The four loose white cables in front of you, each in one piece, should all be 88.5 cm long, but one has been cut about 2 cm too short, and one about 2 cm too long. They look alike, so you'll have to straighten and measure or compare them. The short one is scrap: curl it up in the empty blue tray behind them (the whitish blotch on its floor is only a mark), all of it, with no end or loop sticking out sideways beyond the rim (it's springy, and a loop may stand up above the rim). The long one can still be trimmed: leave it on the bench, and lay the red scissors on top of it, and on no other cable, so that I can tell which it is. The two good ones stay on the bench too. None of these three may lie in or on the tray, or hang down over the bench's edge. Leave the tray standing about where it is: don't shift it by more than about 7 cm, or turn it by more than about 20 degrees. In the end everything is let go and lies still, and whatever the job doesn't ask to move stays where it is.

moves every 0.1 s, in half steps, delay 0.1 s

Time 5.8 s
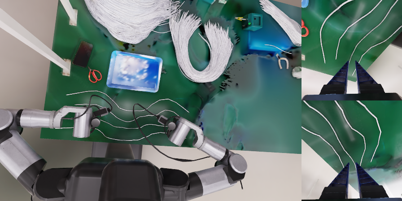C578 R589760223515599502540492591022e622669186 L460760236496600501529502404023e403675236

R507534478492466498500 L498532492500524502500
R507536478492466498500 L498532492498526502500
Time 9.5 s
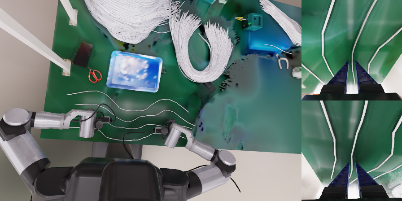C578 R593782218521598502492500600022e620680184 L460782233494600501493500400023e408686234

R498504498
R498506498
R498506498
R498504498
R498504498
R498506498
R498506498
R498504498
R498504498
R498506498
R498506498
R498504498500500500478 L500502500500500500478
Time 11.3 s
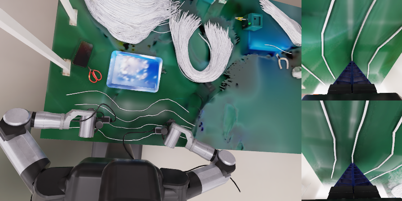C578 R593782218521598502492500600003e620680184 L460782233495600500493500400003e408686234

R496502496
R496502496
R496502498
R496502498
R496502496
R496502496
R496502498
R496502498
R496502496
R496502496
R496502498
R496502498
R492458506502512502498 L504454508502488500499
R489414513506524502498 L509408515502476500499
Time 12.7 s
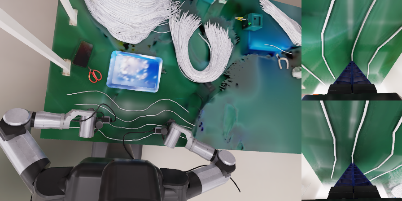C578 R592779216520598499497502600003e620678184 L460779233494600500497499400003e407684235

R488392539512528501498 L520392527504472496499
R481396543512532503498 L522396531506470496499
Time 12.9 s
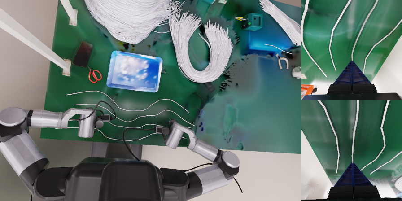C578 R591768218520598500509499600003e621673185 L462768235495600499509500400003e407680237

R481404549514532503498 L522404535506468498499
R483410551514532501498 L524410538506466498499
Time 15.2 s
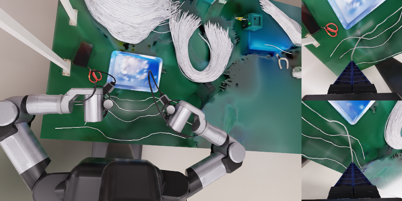C578 R577735247514599509583484554003e616664206 L478735259499600508581506442003e417662247

R479482545510534507498 L526486540504466494499
R479484547507536508498e484480527 L528486540504466494499
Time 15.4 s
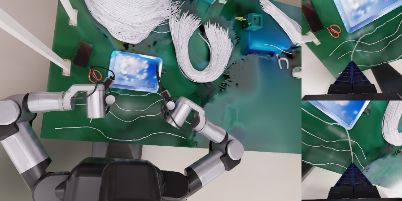C578 R575734252513599510589484542003e614664209 L480733263499600509588505453003e419661248

R477484547507536508498e484474527 L528486542504464494499
R483486547510536507498 L528486542504464494499e523482509
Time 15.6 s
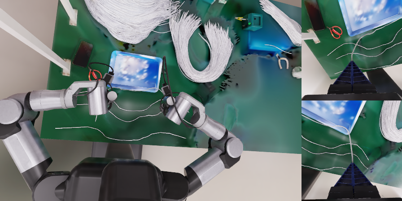C578 R573732256511599511595486528003e612662212 L483732267500599510594503466003e422660249

R477488547507534508498 L526488542504466494499e523482509
R477488549507536508498 L527490544504466494499
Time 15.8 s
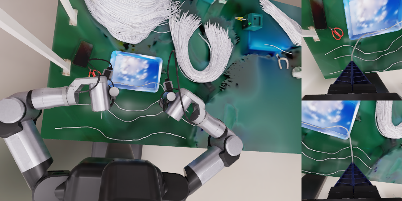C578 R571731261510599513598488516003e610662215 L486730271501599512598502478003e424659250

R477488549507536508498e480486525 L528492542502464494499
R477490549507534508498e483482523 L530492542502464492499
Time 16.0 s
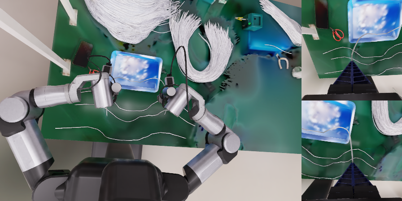C578 R568730266508599514600492501003e608661217 L489730275501599513600500491003e427659251

R479492549507536508498 L529492544504466492499
R477494547507536510498 L529494544504466492499
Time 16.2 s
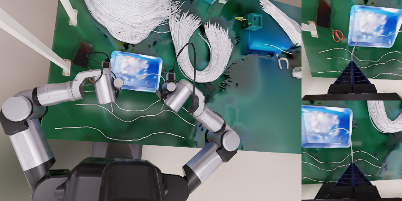C578 R565729271507599516599495488003e606661220 L492729279502599515600497504003e429659251

R477494549507534510498 L529494544503464490499
R477494551507534510498 L529494544503464490499
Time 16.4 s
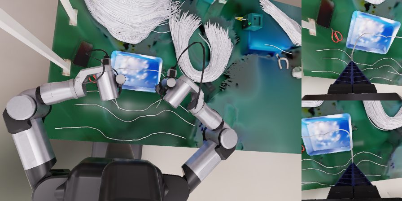C578 R563729276506598517597499475003e604661222 L495728283504599516598494518003e432659252

R477494551505536510498 L529496546502466492499
R477494551505536510498e477492521 L529496544502466492499
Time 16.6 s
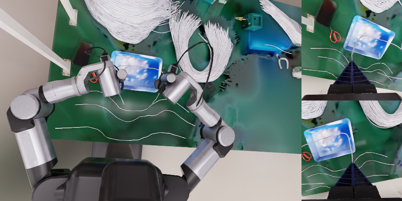C578 R561728281505598518592503462003e601661225 L498728288504598517595491530003e435659252

R475496551507536512498e477492519 L527496544503464490499
R479498547505534510498 L527498544503466490499
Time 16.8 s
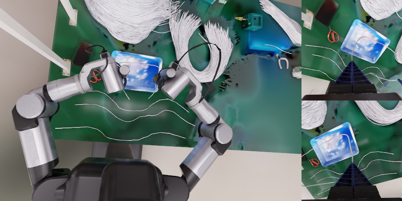C578 R558728286503598520586508450003e598661227 L501728292505598519590487542003e439660253

R477498545505534510498 L527498544503466490499
R477498547505536512498 L528498542503466490499
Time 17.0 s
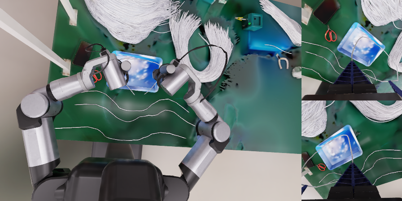C578 R555728291502598522578512439003e596662229 L504728296506598520583484553003e442660253

R477498547505534512498 L528500542503466490499
R477500549503536512498 L528502542501464490499
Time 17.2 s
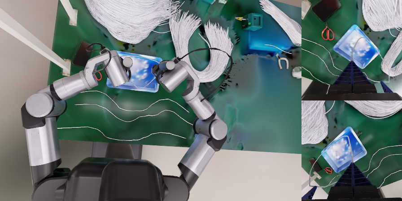C578 R553728296500597523569516429003e593662231 L507728301507597522575480563003e445660253

R477500547503536514498 L526502542501464490499
R479500545503536512498 L524502542501466490499
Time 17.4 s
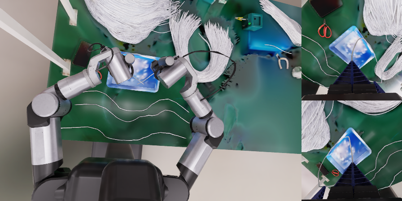C578 R550728300499597524558520421003e590663233 L510728305508597523565478572003e449661253

R481502545503534512498 L524504540501466490499
R477508545503534514498 L524508540501464490499
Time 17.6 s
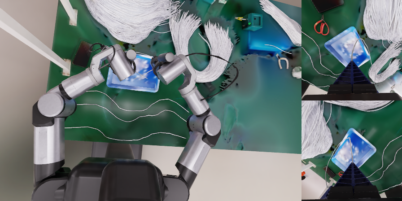C578 R548729305498597525546523414003e586664234 L512728309508597524555475580003e454661253

R481512543503536514498 L524512540501464488499
R480534535503532512498 L520536531501468490499
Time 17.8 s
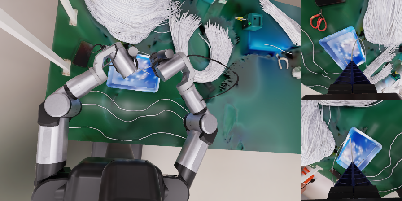C578 R546730309496596527533526409003e583665236 L515729313509596525543473586003e458662252

R482554529501528510498 L517558525500472492499
R491546509498516506498 L505546510498484496499
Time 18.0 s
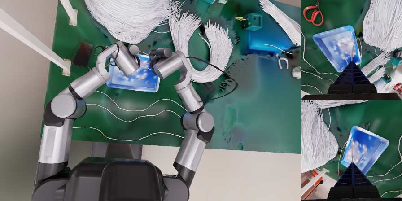C578 R543734313495596529522529407003e581667236 L518735315510596527533471590003e462664251

R501546478494508502498 L493540484496492500499
R500552460494506502498 L494548464494494500499
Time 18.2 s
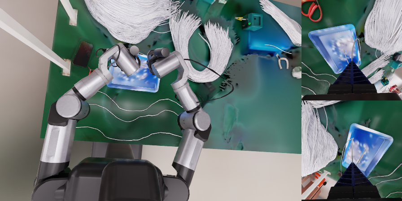C578 R543738312495596528519528406003e580669236 L517738315510596526529472592003e462666251

R499564448492506502498 L495562452492496500499
R502538468496504502498e515534485 L496538472
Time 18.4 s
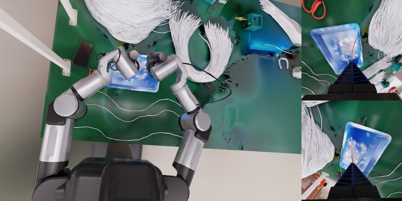C578 R543744307495597525516526405003e582672235 L517744310509597524527474593003e459669251

R500534462494504502498e517534483 L496532466494496500499
R493540447492508506498 L495536452494492498499
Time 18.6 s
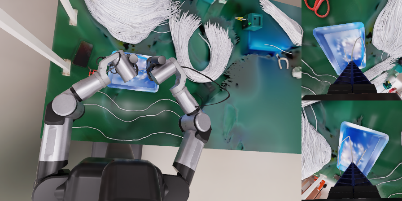C578 R543746305495597524514525404003e584675233 L517746307510597523525476594003e456671251

R496550436492508504498 L492548437492492500499e466544494
R500532460496504502498 L494532460494496502499e484532493
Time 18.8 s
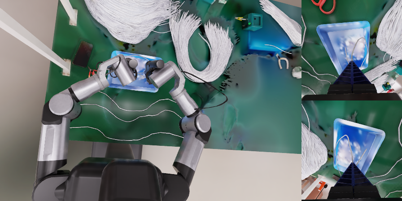C578 R542751299495597522510522403003e586678231 L516751301509597521522478595003e454674251

R498542470496502502498 L500540470494498500499
R500558472496506502498 L498556474496496498499
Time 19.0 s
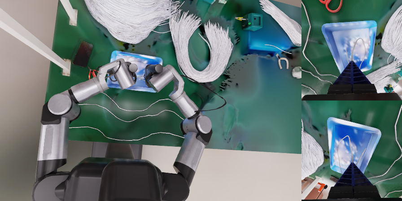C578 R541753297494598521510522403003e588680229 L516753299509598519521479596003e452678250

R500574462492506502498 L496572466494496500499
R498546474 L497544476
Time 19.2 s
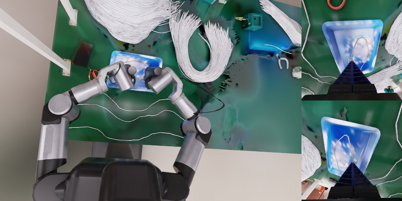C578 R541760293494598519508520402003e588683228 L516761295509598518519481596003e452680249

R501544484 L499542490
R502552492 L498550496
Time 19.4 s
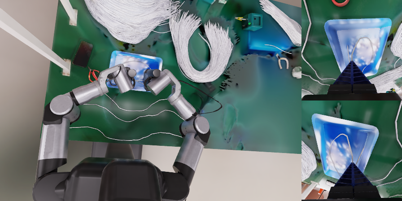C578 R541763292494598519507519402003e587684227 L516763294509598517519481596003e452682248

R503558486 L494554492
R502534492 L496530498
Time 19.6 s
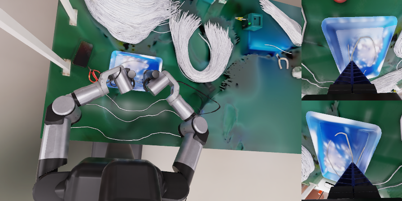C578 R541769292494598519507519402003e586687227 L516769294509598517519481596003e453685247

R502528492e491522491 L498526500
R502530494e491524491 L498528500
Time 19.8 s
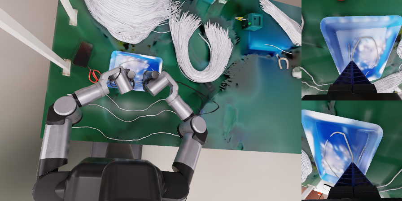C578 R541771292494598519508519402003e585688226 L516771294509598517519481596003e454686247

R500532492 L496530498
R502524496 L496524500
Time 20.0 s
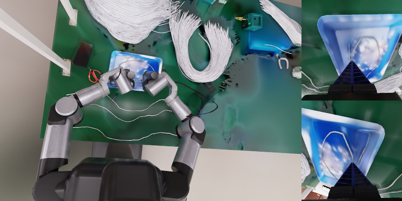C578 R541774292494598519507519402003e585690226 L516774294509598517519481596003e455687246

R502522494 L496520498
R502520494 L496518498
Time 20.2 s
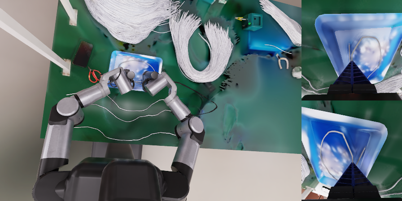C578 R541775292494598519507519402003e584691226 L516775294509598517519481596003e455687246

R502520494 L498516498
R502518494 L498516500
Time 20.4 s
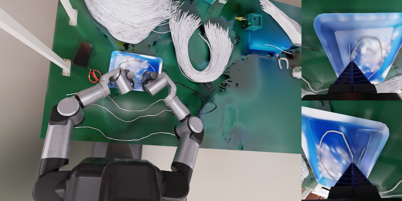C578 R541776292494598519507519402003e583691226 L516777294509598517519482596003e456688245

R502520492 L498516500
R502516494 L496514500
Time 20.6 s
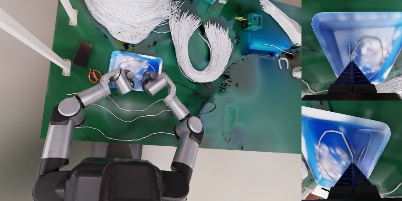C578 R541778292494598519507519402003e583692226 L516778294509598517519481596003e456688245

R502512492 L496510498
R502508494 L498506498
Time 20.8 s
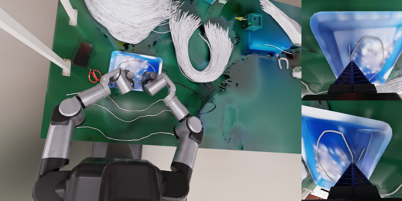C578 R541778292494598519507519402003e583692226 L516779294509598517519482596003e457689245

R502506494 L498504498
R500506494
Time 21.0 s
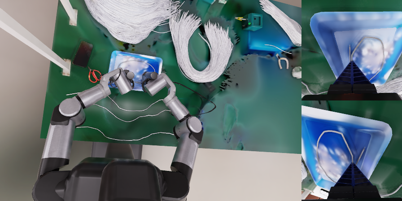C578 R541778291494598518507519402003e583692225 L516779294509598517519482596003e457689245

R500506494
R500504496
hold
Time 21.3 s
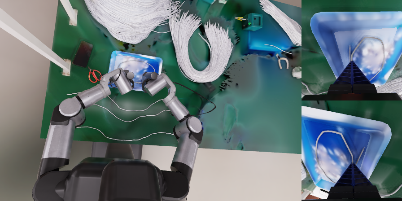C578 R541779291494598518507519402003e583692225 L515779293509598517519482596003e457689245

hold
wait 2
R500500500500500500525 L500500500500498500526
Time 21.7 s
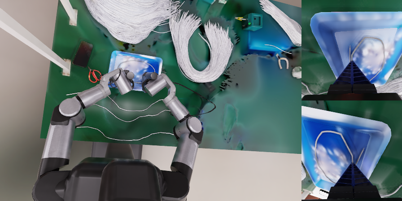C578 R541779291494598518507518402003e583692225 L515779293509598517519482596003e457689245

R500500500500500500525 L500500500500498500526
R500500500500500500517 L502500500500500500517
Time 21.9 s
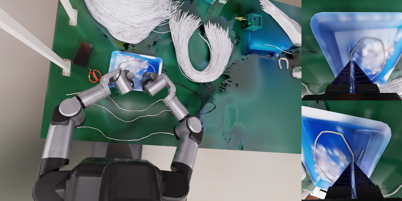C578 R541779291494598518507518402024e583692225 L515779294509598517518482597025e457689245

hold
hold
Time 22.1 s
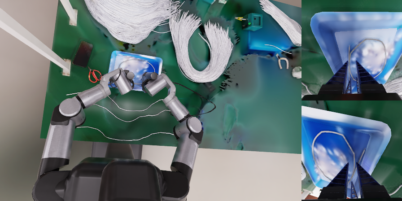C578 R541779291494598518507518402026e583692225 L515779293509598517518482597027e457689245

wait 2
R504456494500494498500 L494456496500508500500
R509412487500486496500 L489410489500514502500
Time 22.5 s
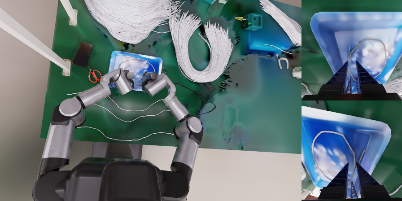C578 R541777289494598516509517402026e585691225 L514777293508598516520482596027e454687246

R519396481502478496500 L476410497502522504500
R524404469500474496500 L462434498500530504500
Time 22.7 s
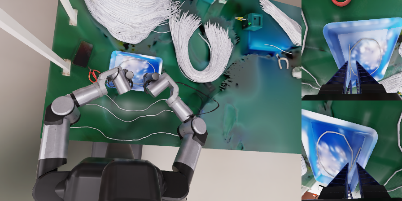C578 R543766286494599516517517403026e590687224 L512766292509598516528482594027e449684248

R531432460498474494500 L444470505498530508500
R531450458498476494500e539482478 L441490508498528508500
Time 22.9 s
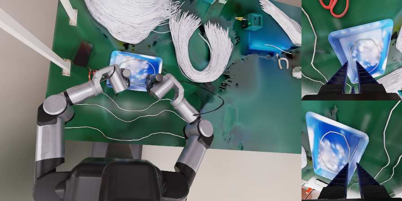C578 R547759282495599515526515405026e595684223 L506763293508599514539484591027e444681249

R524468463498482496500e527492482 L452500505496520506500
R527474458496482498500 L445508507496520506500e474508494
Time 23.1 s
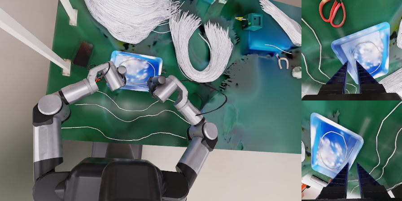C578 R549756278496599514534514407026e598682221 L501763293507599513547486587027e442681249

R533472450494476496500 L437512510496526506500e474510494
R530476462496482496500 L445512509496518506500
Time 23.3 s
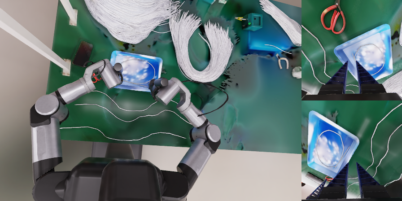C578 R553753272496599511542512410026e601680219 L495764294506599511557488581027e439681249

R529478460494482496500 L447510509496518506500
R533474448494478496500 L437510508494526506500
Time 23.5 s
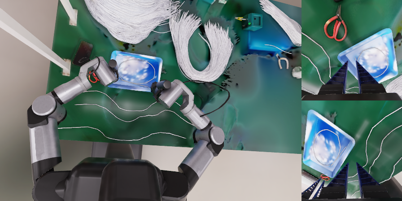C578 R555751268497600509549509413026e604678216 L491765295505599509563490577027e437681249

R529476460496484496500 L441510508496518506500
R529478460496482498500 L447512507496518506500
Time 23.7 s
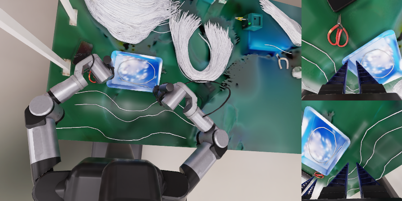C578 R558748263498600507554507416026e607676214 L484765297504600507569492572027e435681249

R529476456494480498500 L445512507494524504500
R531478460494484496500 L443510509494518504500
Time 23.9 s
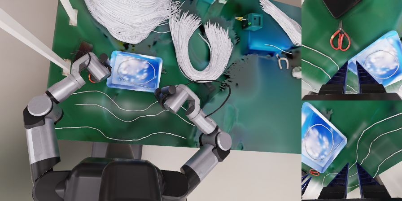C578 R561746259498600504561505421026e610674212 L479767297503600505576495565027e434680248

R515488479498490498500 L468506504496508504500
R515490483498492500500 L476504503498508502500
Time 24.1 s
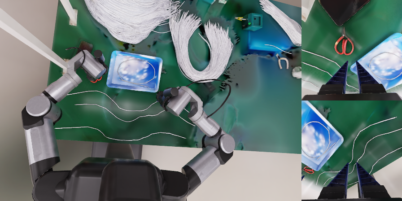C578 R563745256499600503564504423026e611672210 L475767298502600503578496562027e434680248

R515488479498492500500 L476504503498512502500
R515488481498494498500 L472506504498508502500
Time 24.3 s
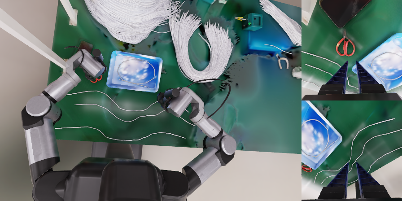C578 R564743254498600503567503426026e612671209 L473768299502600503581497558027e433680248

R511490483498492498500 L476506501496508502500
R511492489498494498500e508478494 L480504501498506502500
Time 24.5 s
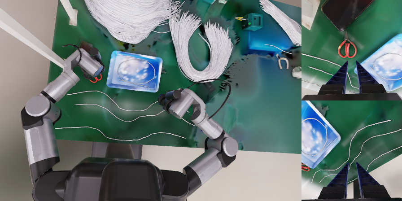C578 R565743252499600502569502428026e613670208 L470768299501600502583498555027e433680248

R511492491e508476494 L486502501498504502500
R508490494500496500500 L488502501
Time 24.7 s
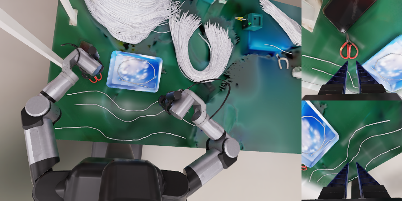C578 R566742250499600500570501428026e614668207 L469769299501600501584499554027e433680248

R506490494500494500500 L488502501498504502500
R506492494 L488500501498506500500
